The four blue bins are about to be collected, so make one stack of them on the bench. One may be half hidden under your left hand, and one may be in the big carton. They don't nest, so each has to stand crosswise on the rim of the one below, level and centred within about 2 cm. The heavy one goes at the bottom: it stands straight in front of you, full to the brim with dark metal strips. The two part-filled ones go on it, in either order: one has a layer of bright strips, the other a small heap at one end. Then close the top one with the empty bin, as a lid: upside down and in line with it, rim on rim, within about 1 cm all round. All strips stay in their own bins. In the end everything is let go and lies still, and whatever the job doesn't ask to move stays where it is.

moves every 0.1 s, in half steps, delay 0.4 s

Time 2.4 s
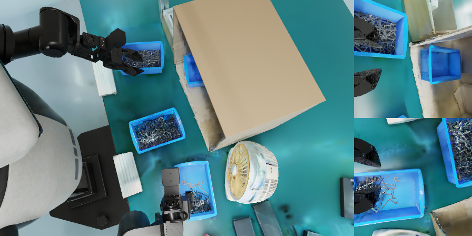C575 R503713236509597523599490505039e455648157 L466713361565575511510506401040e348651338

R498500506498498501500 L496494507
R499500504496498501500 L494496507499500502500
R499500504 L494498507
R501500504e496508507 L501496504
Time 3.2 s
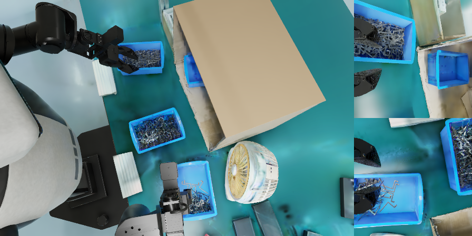C575 R501713237506598518599492510039e459648160 L462713364561578511511506401040e347650339

L502498501
hold
hold
hold
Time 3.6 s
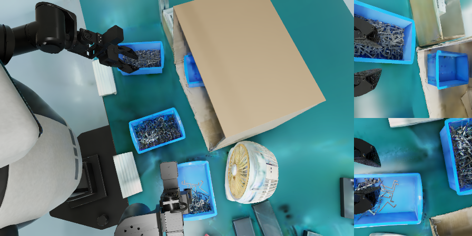C575 R501713237506598518599492510039e458649160 L462713364561578511511506401040e347650339

hold
hold
L506516500
L511534499
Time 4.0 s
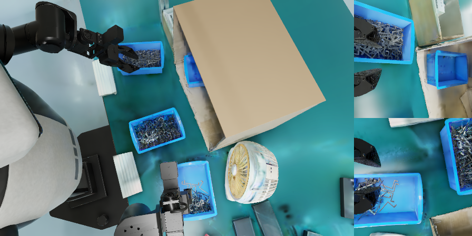C575 R501713237506598518599492510039e458649160 L462713364561578512511506401040e347650339

L515548498
L517554498
L516552500
L516546500
L514538502
L512530501
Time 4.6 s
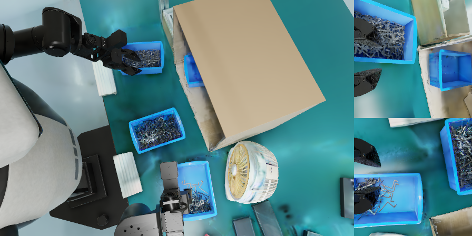C575 R501713237506598518599492510039e458649160 L464720364561578512511506401040e348651340

L508516500502502501460
L506504500500502500460
L504498501500500500470
L504498501500500500490
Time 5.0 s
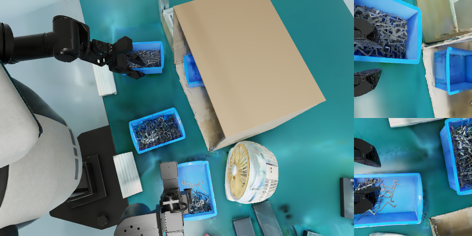C575 R501713237506598518599492510039e458649160 L467729364561578512511506401040e351653341

hold
hold
hold
L502490501
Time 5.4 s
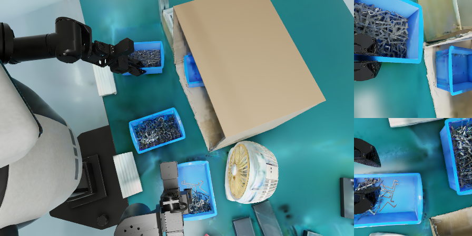C575 R501713237506598518599492510039e458649160 L467730364561579511510506401004e352654341

L502482501
L501454498
L499434498501504498497
L497432489501508496497
L490444483502512499497
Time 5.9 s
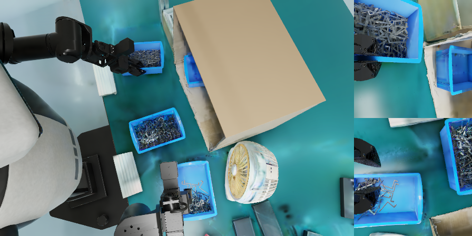C575 R501713237506598518599492510039e458649160 L467730364560579511510506401004e352654341

L491470485502508501497
L499488498
hold
hold
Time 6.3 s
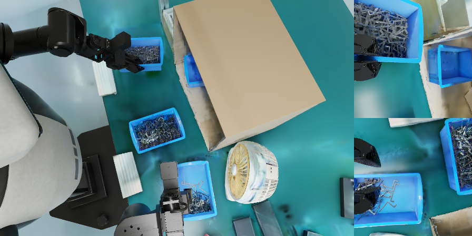C575 R501713237506598518599492510039e458649160 L466719362561579509506506400004e350652342

L491484481500510500497
L482472460500522500497
L479472440500530500497
L478482434500534500497
L483490448500526500497
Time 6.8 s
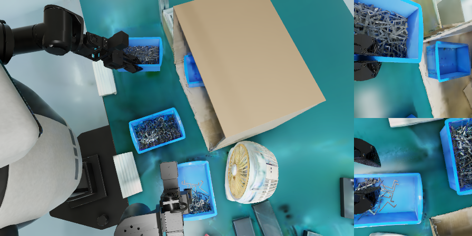C575 R501713237506598518599492510039e458649160 L465716360561579507503506400004e349649344

L488494445500526500497
L495494432500534500497
L498494446500526500497
L503494449501526498497
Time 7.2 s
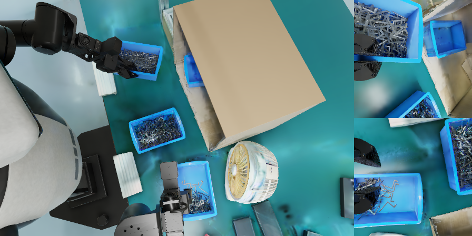C575 R501713237506598518599492510039e458649160 L462712349562579495483506402004e344641350

L511490437501532498497
L511492445498526499497
L518488449501526498497
L524486440501530498497
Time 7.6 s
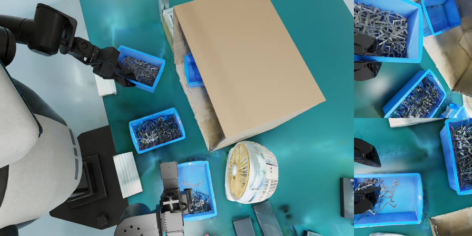C575 R501713237506598518599492510039e458649160 L461711339560578483465507406004e345636356

L521488446501526498497
L521488444499526498497
L521488435501532498497
L520488447501526498497
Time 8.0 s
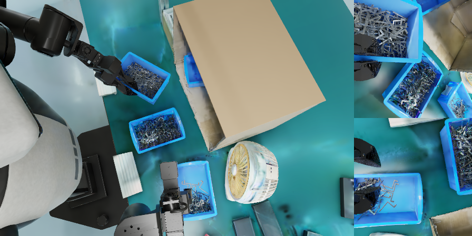C575 R501713237506598518599492510039e458649160 L463709328556578472448507415004e351635364

L516490446501526498497
L516492434500530500497
L513492443500526500497
L509494442501526498497
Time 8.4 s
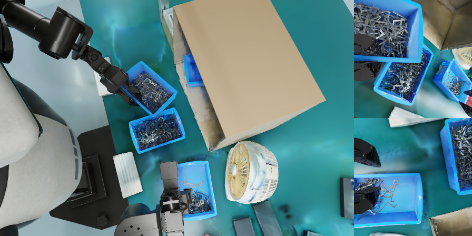C575 R501713237506598518599492510039e458649160 L467707316550578462433507426004e362636371

L503498435502530501497
L500498438499526502497
L502506445498522499497
L498516452500520500497
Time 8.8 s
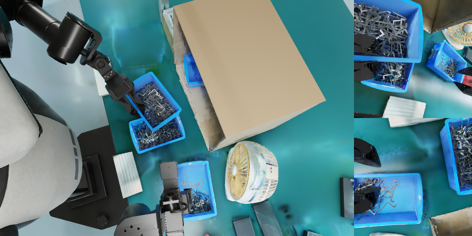C575 R501713237506598518599492510039e458649160 L469706305542578453420507440004e373639374

L494516453500520500497
L496510460500516500497
L498508468500512500497
L501504482498506499497
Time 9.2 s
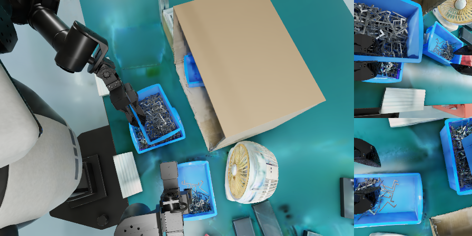C575 R501713237506598518599492510039e458649160 L469707294533579448411507455004e383643374

L501508490
L502512494
L499514496
L500514494
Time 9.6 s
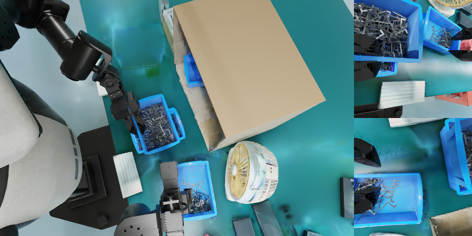C575 R501713237506598518599492510039e458649160 L468710288527579445407507464004e388646373

L500514494
L498514493
L500506494
L499502496
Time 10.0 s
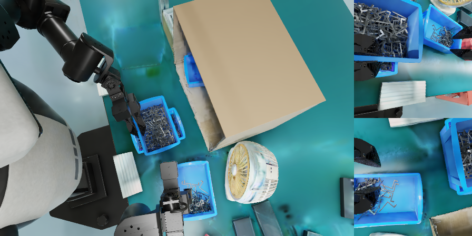C575 R501713237506598518599492510039e458649160 L468712287527579445407507464004e388646373

L501500496
hold
hold
hold
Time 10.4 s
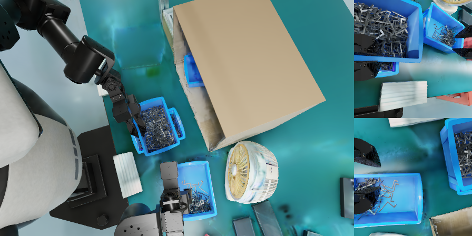C575 R501713237506598518599492510039e458649160 L468714287527579445407507464004e387646372

hold
hold
L499498498500502500531
L499498498500502500530
L500500500500502500525
L500500500500500500510
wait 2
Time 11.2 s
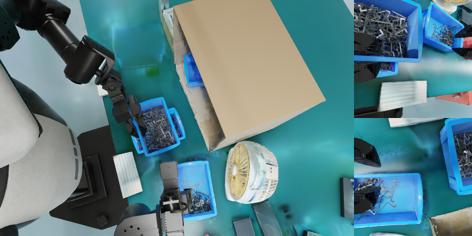C575 R501713237506598518599492510039e458649160 L468714287527579444407507465016e387647372

hold
hold
R500516500 L498472501
R501534498 L498442501
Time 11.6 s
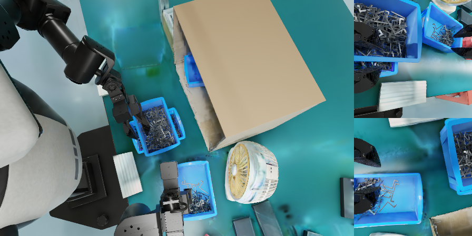C575 R501713237506598518599492510039e458649161 L469714286527579444407507465033e388647372

R499528498 L504450501
R499526498 L519454513499496498500
R502532501 L524448527496490499500
R498538499 L534440534495488497500
R498534499 L540460544493484496500
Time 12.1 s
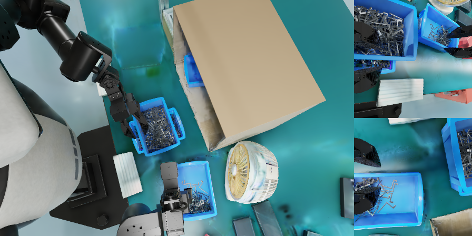C575 R502717237507598518599491511039e456651161 L468708286527579444407506465033e388646373

R499530502 L550478553491478494500
R499530502 L552488561491474494500
R500518500 L531494539495484497500
R500516500 L533498538495484497506
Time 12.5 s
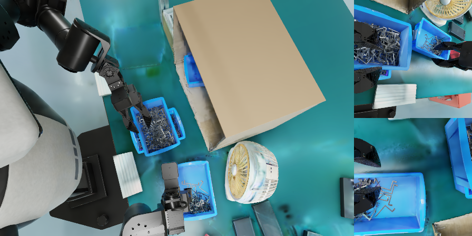C575 R502723237507598518599491510039e454652162 L473698291531576443409506459033e387644374

R501518502 L543500542491478494506
R498520501 L546502552491476494505
R498510499500500500461 L543508549490474491500
R500504500500500500461 L550510555490470489500
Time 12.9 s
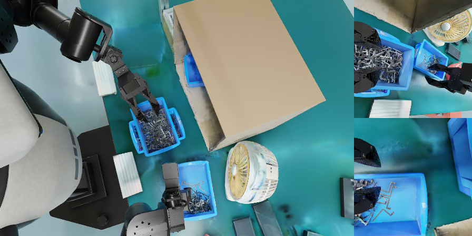C575 R502728238506598518599492510039e452654163 L481695300541572444416507447033e382644373

R500500500500498500470 L534514542493476494500
R500500500500500500490 L537514541494476492500
L546516545493470488500
L530516537494476492500
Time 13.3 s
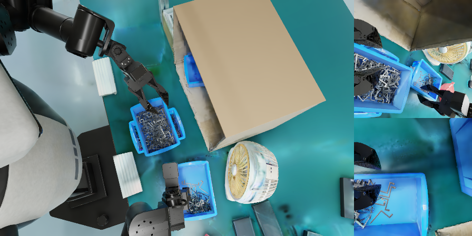C575 R502731238506598518599492510020e451655163 L490696309555566448427508433038e377646370

L531518533494476492500
L544520545495470488500
L529518531495478495500
L529520531495478495500
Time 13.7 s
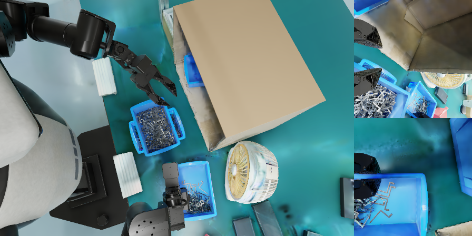C575 R502731238507598518599491511004e451655163 L498698318568559457441509420038e374651364

L545522541495470488500
L532518529496478493500
R500488500 L531520525495478495500
R500474500 L547518540496470491500
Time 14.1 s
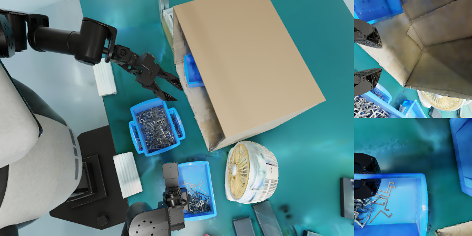C575 R502731238507598518599492510004e451655163 L505702325578554467456510411038e372656357

R506476502 L535518526495478495500
R510458503501498496496 L532514519496482499500
R502436501 L542512530496478499500
R507420504501496496496 L548514529496474499500
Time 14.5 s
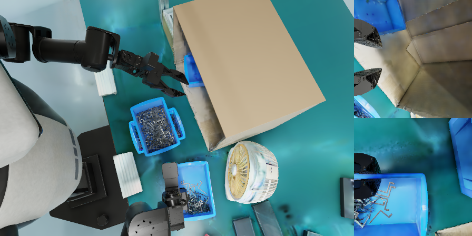C575 R501730238505598518599493510004e452654163 L513705332586548481474510404038e373661349

R507446504 L532510519498484499500
R502448507501494496496 L535508516498486501500
R492442506501492498496 L543508526497480505500
R495438511501490496496 L546504521497480505500
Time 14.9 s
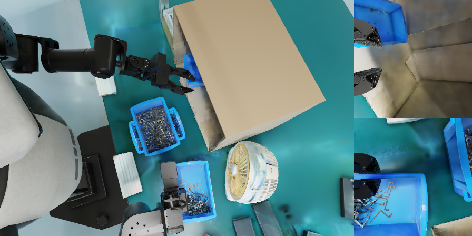C575 R500720238505598518599493511004e455652162 L520709338588547494490508401038e379666342

R498450508501492496496 L540500515497486503500
R501468504501494496496 L525502509498492501500
R501476504501494496496 L522502510499492502500
R496478507501494496496 L520504510499492504500e528498510
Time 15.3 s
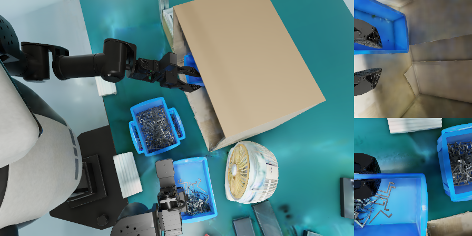C575 R498710239504598519599493516004e459648160 L527711343587549505502506400038e387669337

R496478507501494496496 L521498508499494504500e529496516
R498482506501494498496 L516500509499496504500
R501484504501494498496 L514500508
R503486505e518484496 L511500505499496502500
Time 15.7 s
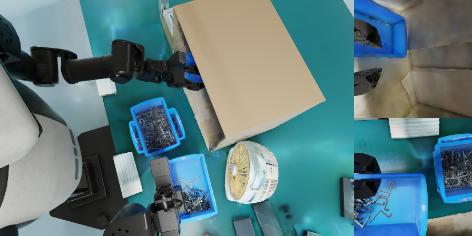C575 R497704240503598519598493520004e462646160 L532712345585551511510505401038e394670334

R499488504501496496496e519482497 L511500505
R501486502499496496496 L512498503499496502500e515496514
R501486504 L511500505e514494518
R505490503501498498496 L507500506
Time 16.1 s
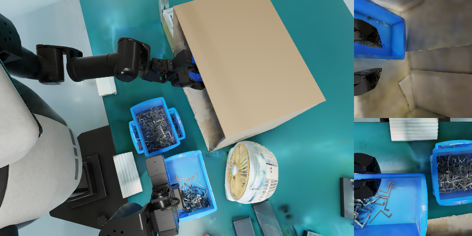C575 R495701242503598520597492524004e464645160 L535712347584553513512504401038e398670336

R505494503 L503500503
R504496501
R504496501
R506496500
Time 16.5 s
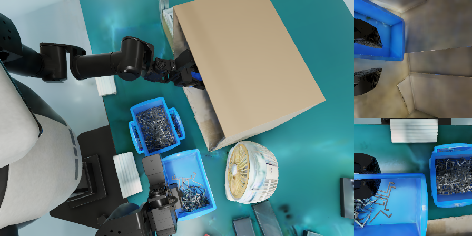C575 R494699242503598520596492526004e467642159 L537712347583554514515504401038e401670337

R506496500
R506498500
hold
hold
hold
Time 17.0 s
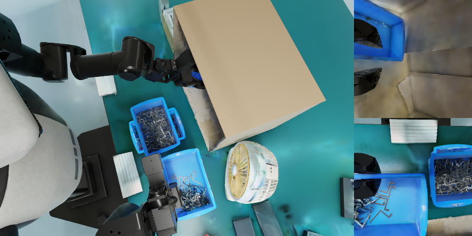C575 R494699242503598520596492526004e467642159 L537712347583554514514504401038e401669337

hold
R489486511501488498496
R475474522501478498496
R468470535502468499496
R466474543502464499496
R467482547502462499496e536486520
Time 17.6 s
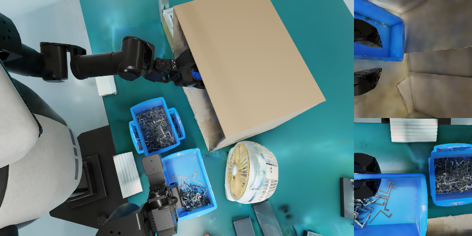C575 R494698243503598520596491528004e467642159 L537712347583554515515504401038e401669337

R472488551501460498496e541484523
R483492547499460496496
R485498550501462498496
R487502548500462500496
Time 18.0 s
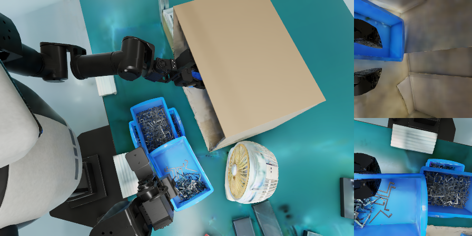C575 R488693249500598521587490548004e470641161 L537712347583554515515504401038e401669337

R491502549500462500496e538486535
R493504548499462498496e542480536
R498504547499462496496
R498506547499462498496
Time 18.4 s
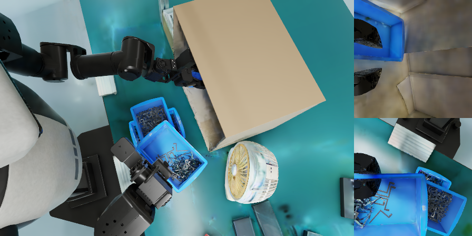C575 R484692259495598521570488571004e477639166 L537712347583554515515504401038e401669337

R499506543498462499496
R499504541498462499496e535480540
R500504537498464499496e537474541
R505502535498462499496
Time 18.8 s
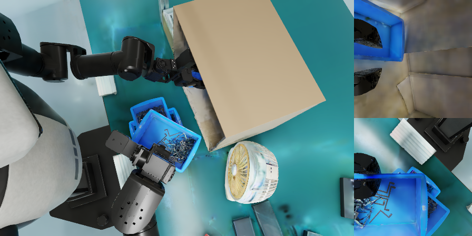C575 R483693268491598518547488587004e483637173 L537712347583554515515504401038e401669337

R504502532498462499496
R505498526498464499496
R503496521498462501496
R504494516498462501496e529464539
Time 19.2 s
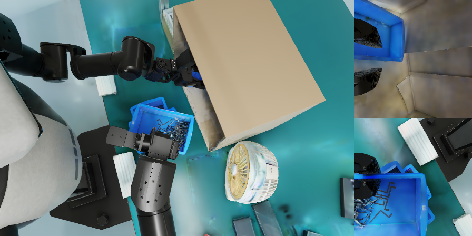C575 R482694276487598514521489597004e489634181 L537712347583554515515504401038e401669337

R505494514498464501496e529460539
R509502506496464501496
R508510502497462503496
R504516499498478501496
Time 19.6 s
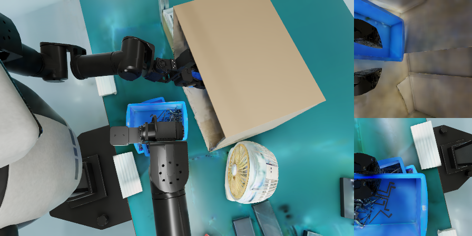C575 R482694280483598509493490599004e494631188 L537712347583554515515504401038e401669337

R504516501
R498514501e507484506
R495512503e509482506
R498510499
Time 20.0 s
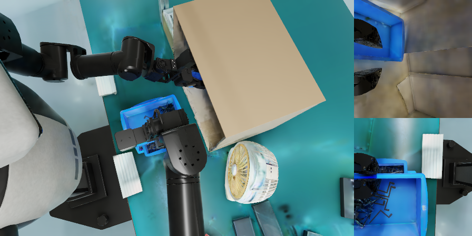C575 R484695281481598503469491595004e498626195 L537712347583554515515504401038e401669337

R498510499
R498512501
R498508501
R496504501
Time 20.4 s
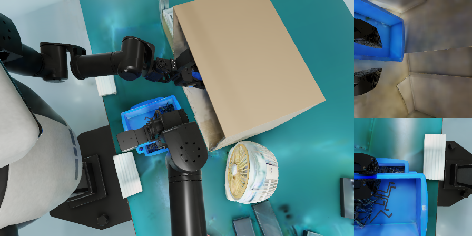C575 R484698281481598503468491594004e499625196 L537712347583554515515504401038e401669337

R495500503e505490505
R495500503e505490505
hold
hold
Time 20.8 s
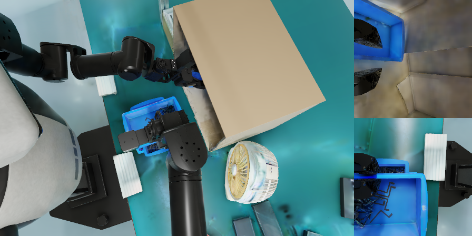C575 R484700281481598502468491594004e498625196 L537712347583554515515504401038e401669337

hold
R500498500499500502529
R500500500500498500529
R502500501500500500525
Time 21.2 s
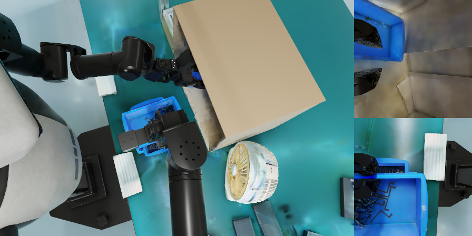C575 R484700281481598502468491594004e499624196 L537712347583554515515504401038e401669337

R501502498500500500510
hold
hold
hold
hold
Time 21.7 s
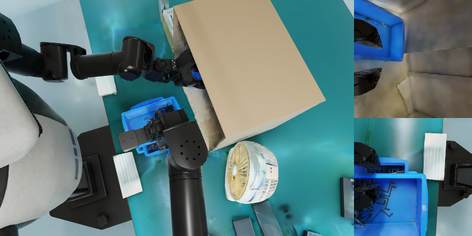C575 R484699281481598503467491594031e499623196 L537712347583554515515504401038e401669337

R501470498 L508516502
R500440500 L514532504500498500500
R503450505 L508528502
R506450508506506500500 L511530497
R504438507512512503500 L518534501e518494511
R508436510512510501500 L515538500e517494513
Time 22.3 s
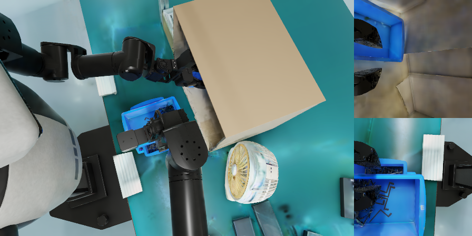C575 R483696281480598502467492594032e499622196 L538714348583554515515505401038e402669337

R509450515518516501500e498478462 L514540504
R509458521526524503500e490488446 L516542502
R512460518528528503540 L515540498
R509462521530528504540 L513534497
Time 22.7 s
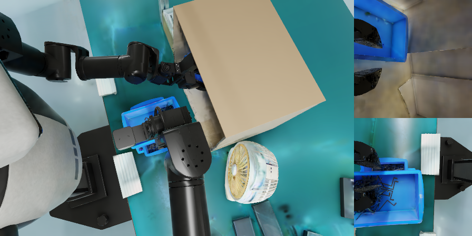C575 R484685282480598508472486595032e500619192 L541720348583554515516504401038e405669337

R507462520530528504540 L509518498498500499462e514494510
R507460519528528503533 L503506497498500499462e506494516
R507458519529526501522 L500500500502502501471
R507456519529526501513 L501500498502502501491
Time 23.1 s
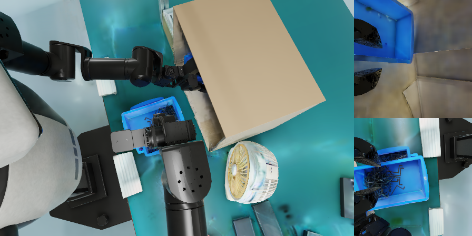C575 R486676287481594529489469594049e498617182 L544728350583554516516505401038e408668338

R506458516528526503505
R504460516526526503500
R505466512524524502500
R503468513524522502500
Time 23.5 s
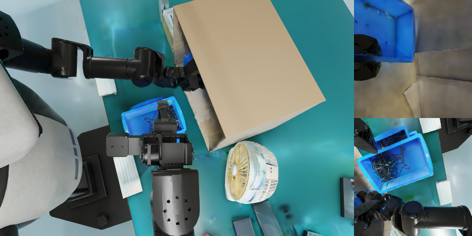C575 R488668291487585551508449586089e493617172 L544729349583554515515504401004e409668339

R506474510520520503500 L500494500e500494515
R502476509518518503500 L500486500e499494518
R502480507514514502500e484518490 L500472500
R499488504510508503500e488518493 L502464499
